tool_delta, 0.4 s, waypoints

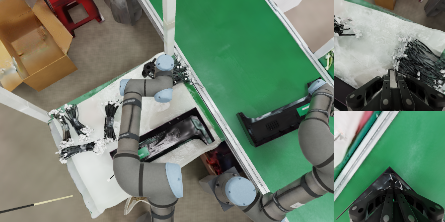R 841 1390 342, -1 100 0, -37 0 -93, 0. L -38 1358 436, -10 99 -6, 55 11 83, 17. Camera 1421, 0 97 23, 100 0 0

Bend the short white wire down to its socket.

R481501507500500500500 L481480497504508576501
